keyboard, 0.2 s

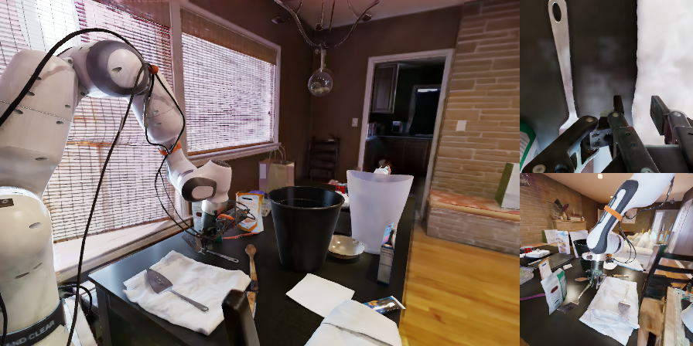R -190 484 866, -18 97 13, -49 3 -87, 33. Camera 556, 0 21 98, 100 -1 0

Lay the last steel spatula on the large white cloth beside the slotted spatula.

> d4 f3 w19 j1 x1
